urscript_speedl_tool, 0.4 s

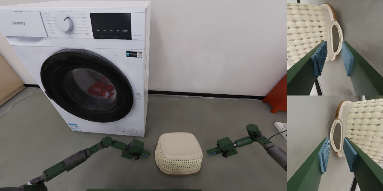R 445 820 340, -81 58 -8, -59 -81 8, 25. L 19 814 329, 82 57 -3, -57 82 -10, 26. Base. Camera 893, 0 66 75, 100 0 0

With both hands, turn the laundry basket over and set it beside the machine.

halt
